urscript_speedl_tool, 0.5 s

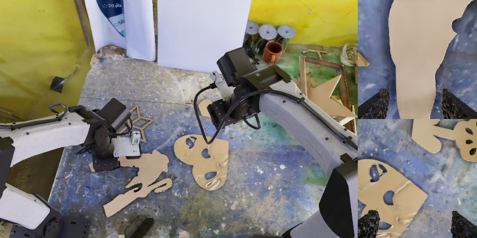R 126 690 379, -13 96 24, 91 2 41, 67. L -200 815 302, 0 100 3, 19 2 -98, 51. Camera 834, 0 88 48, 100 0 0

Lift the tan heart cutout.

speedl(in_tool([0.007, -0.084, 0.064, 0.04, -0.14, -0.19]), a=5) # right
rq_move(69) # right
speedl(in_tool([0.000, 0.000, 0.000, 0.00, 0.00, 0.00]), a=5) # left
rq_move(114) # left
